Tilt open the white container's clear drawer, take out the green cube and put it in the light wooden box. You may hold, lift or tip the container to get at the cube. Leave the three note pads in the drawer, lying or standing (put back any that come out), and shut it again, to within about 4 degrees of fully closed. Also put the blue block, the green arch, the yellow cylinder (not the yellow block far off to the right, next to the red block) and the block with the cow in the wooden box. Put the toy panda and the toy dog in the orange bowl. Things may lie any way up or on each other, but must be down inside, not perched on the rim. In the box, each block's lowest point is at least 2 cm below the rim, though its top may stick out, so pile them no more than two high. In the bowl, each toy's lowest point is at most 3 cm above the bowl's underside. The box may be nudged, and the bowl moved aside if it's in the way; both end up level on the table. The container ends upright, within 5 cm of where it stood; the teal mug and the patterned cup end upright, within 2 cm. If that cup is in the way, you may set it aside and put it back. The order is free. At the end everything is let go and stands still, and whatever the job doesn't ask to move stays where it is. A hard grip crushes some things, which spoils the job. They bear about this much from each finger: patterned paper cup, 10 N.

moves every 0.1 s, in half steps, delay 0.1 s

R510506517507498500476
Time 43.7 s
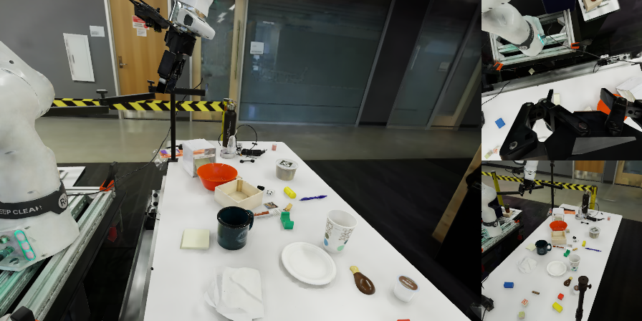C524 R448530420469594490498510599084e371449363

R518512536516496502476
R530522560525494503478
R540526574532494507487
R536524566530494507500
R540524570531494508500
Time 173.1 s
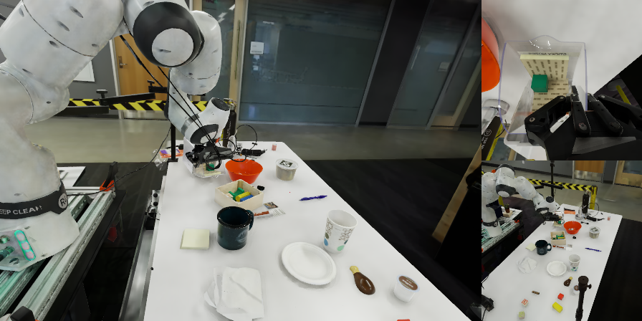C524 R461614485472587540418500443003e460484374

hold
R500502503
R502502504
R502502504
R495482504503504502496
R490460503505506504496
R473464500511516508496
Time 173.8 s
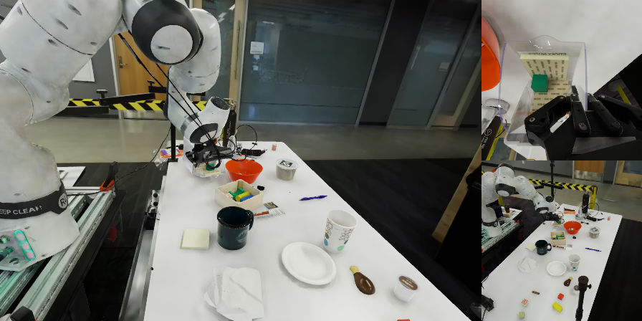C524 R461613485472587541417500444003e459484373

R460474493516524509496
R450492487519530511496
R441502486519532514496
R439502492521532515496
R437500501524534515496
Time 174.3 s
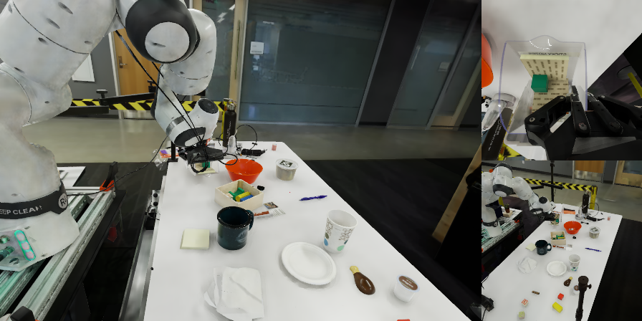C524 R454610484476582553410502456003e460483369

R445512507526530515496
R452526507525526513496
R467540508520518513496
R479544512517510510496
R487540518514504508496
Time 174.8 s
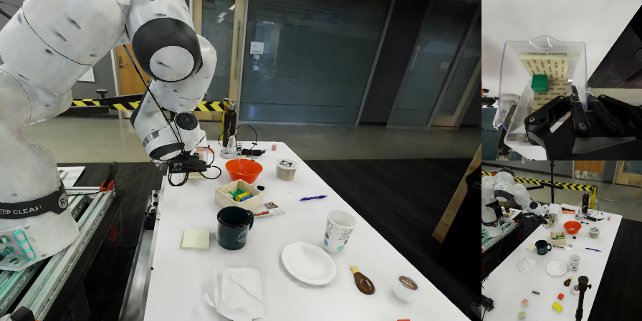C524 R446614481482574565404501472003e464490367

R493520520518500506496
R496504522522498507496
R499492519525498506496
R501486516527498507496
R500482513530498507496
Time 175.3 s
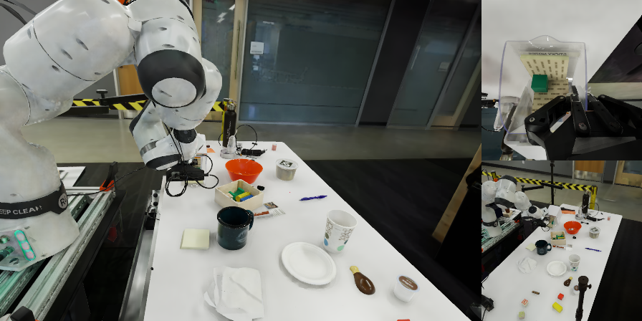C524 R446618481481569570403499474003e468501362

R498478516531498508496
R494476518531498508496
R490474520531498508496
R489474519530496510496
R486472519530496510496
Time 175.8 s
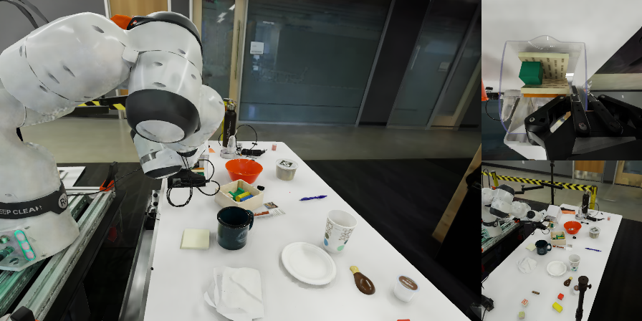C524 R447617479480561577403500475003e470511351

R487474520525496506496
R489478522521496505496
R488480523515496504496
R486482522512494504496
R486484522510494503496
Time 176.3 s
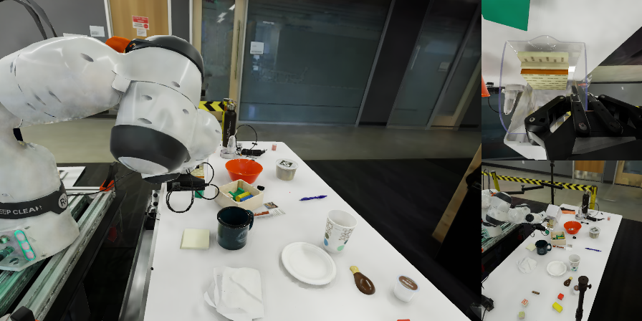C524 R447615479479554582403499476003e470520343

R487486520510494503496
R492488517509496502496
R494492511506498502496
R498496506
hold
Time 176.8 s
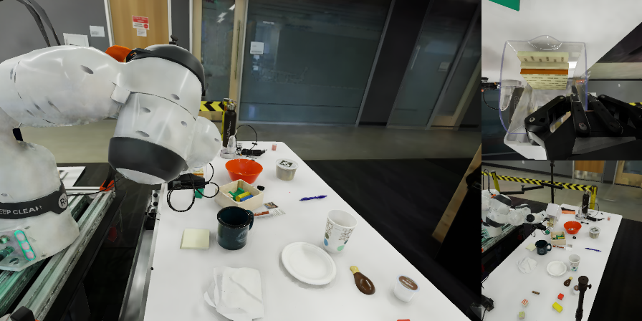C524 R446613482477550583404500473003e470523342

hold
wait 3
R498502499490500497496
R498504503482500494496
R495506506467500491496
R498504509455500487496
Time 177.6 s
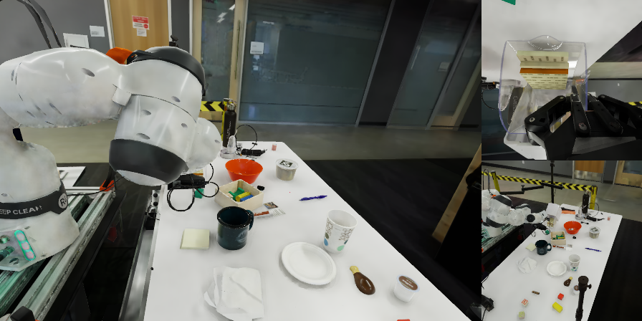C524 R445614483476552582404499472003e470519346

R507496510450498483496
R521486508450496480496
R546482502454492478496
R565484493455486479496
R579486491458482479496
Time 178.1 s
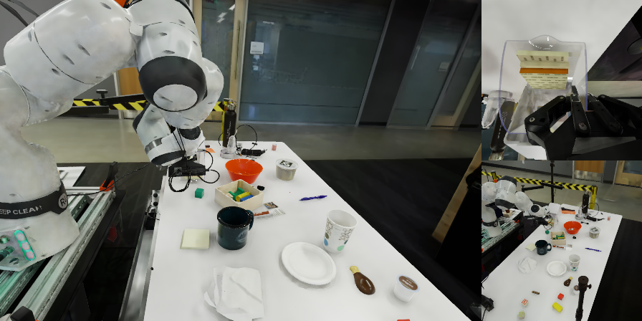C524 R444614486474572564407499464003e467497365

R583486492460482480496
R576486499463484480496
R567484507465486479496
R549496511471492481496
R539506511478498483496
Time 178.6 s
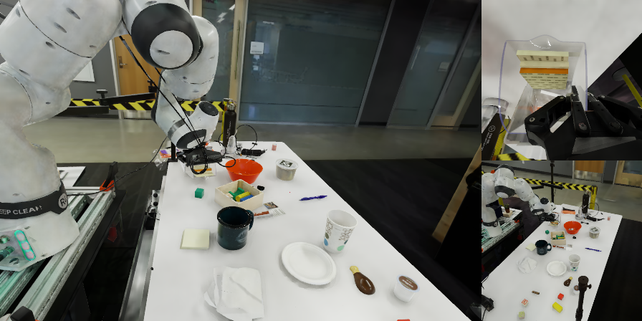C524 R454614485473585544413499450003e460485373

R530512510482502487496
R527514507486504489496
R528508506489506492496
R530504507490508490496
R527504507488508489496
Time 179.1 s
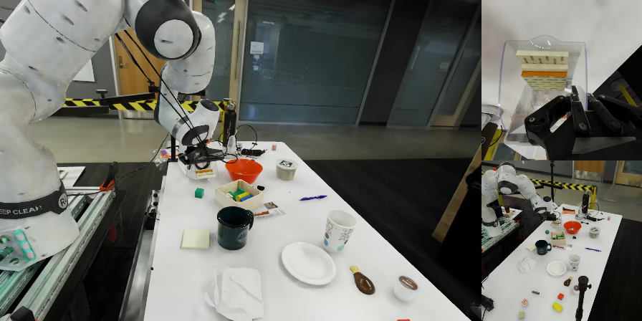C524 R454618486475589538415498448003e457483380

R525508506487508488496
R524506505488508489496
R523504502490508493496
R523504499492508494496
R522504497494508495496
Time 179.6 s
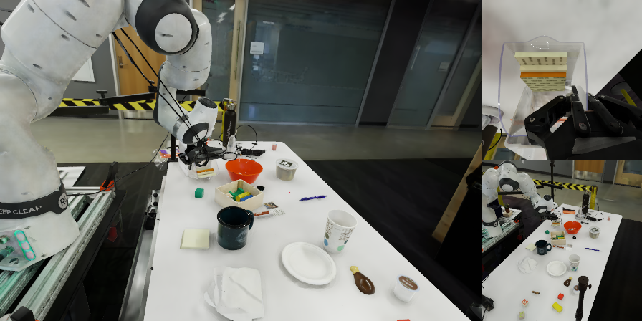C524 R455619487478591535415499448003e455481384

R522504497494508495496
R522504497494508495496
R520504497495508496496
R520504497495506496496
R516504495497506498496
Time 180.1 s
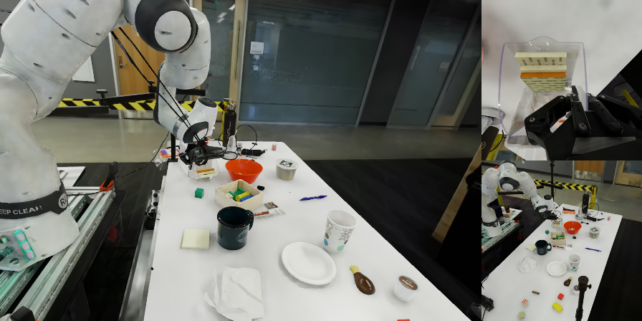C524 R456619487479592534414500449003e454481385

R514504495
R512502497
R511502496
R511502496
R508502496
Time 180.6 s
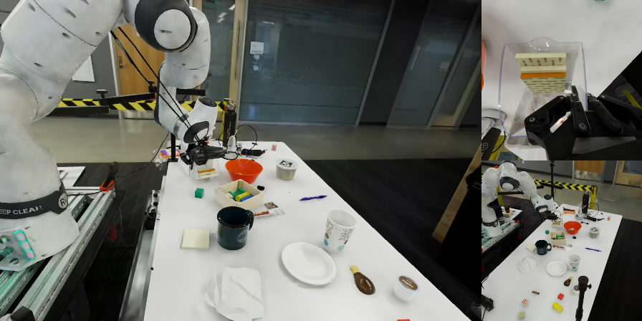C524 R457619487480592534413500450003e454480386

R507502498
R507502498
R507502498498502499520
R507502498498502499520
R507502498498502499519
R500496503500500500511
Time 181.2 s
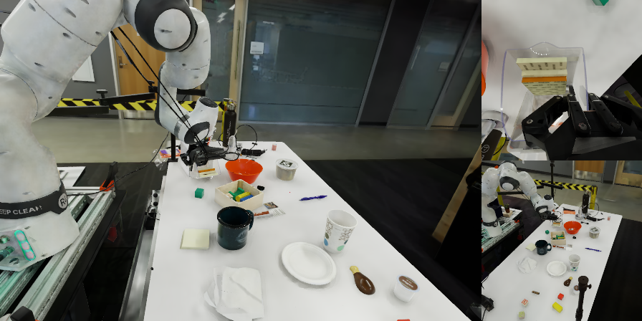C524 R458620486481592533413500451021e453480386

R495494506
R495494504
R495494504
R496494502
R497494500
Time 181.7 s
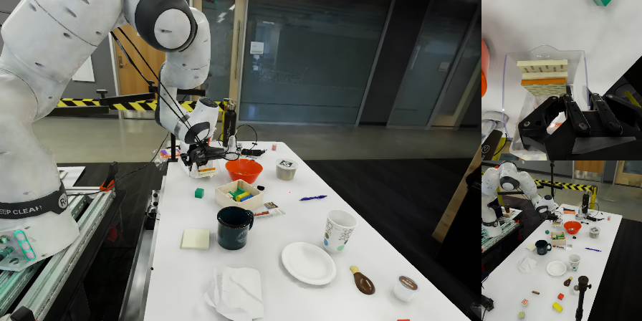C524 R458620487481592534413500450024e453480387

R497496500
hold
hold
R501476488
R504452481
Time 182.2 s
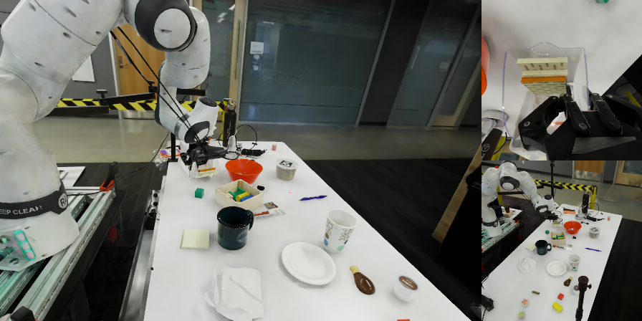C524 R458619487481592534413500450024e453479385

R509428472498500499500
R510414463
R509410457
R507410453495500496500
R528446446501498498534
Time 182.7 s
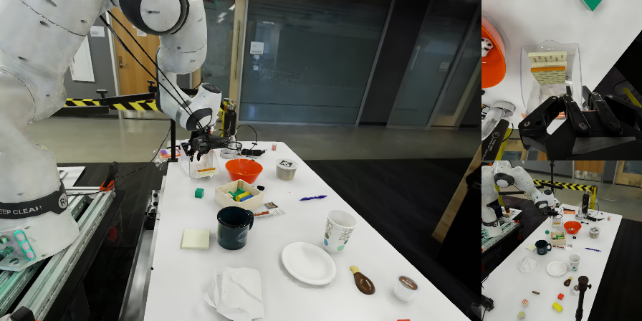C524 R460604484480592533412499452024e450473377

R548482439509496502534
R541504451510496503531
R547526457514496508523
R547538470517496510515
R543540482519496511507
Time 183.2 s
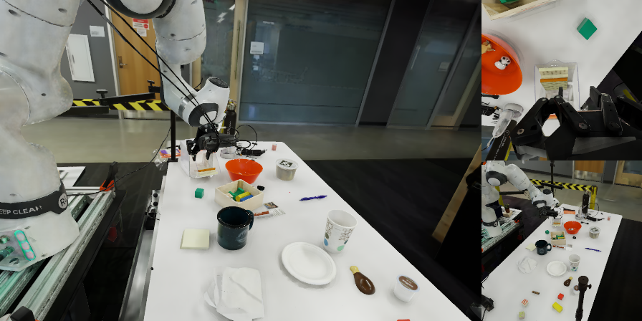C524 R468602474481592534412500452054e449470368

R553546482523496512500
R562552484526496512500
R561550488524496511500
R552566497524496511500
R542582504524496511500
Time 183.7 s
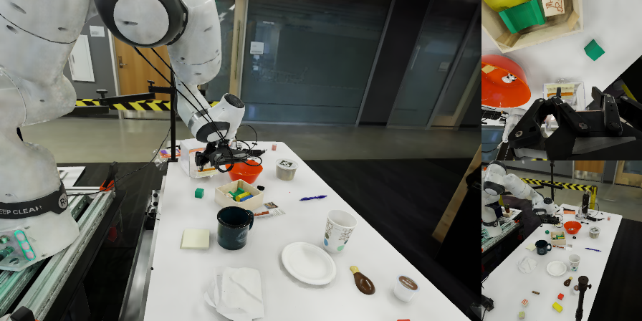C524 R478610466475587543412499452058e457480358

R529572511520496507500
R513578527518496506500
R501580538516496505500
R493570550514498501500
R489560559511498498500
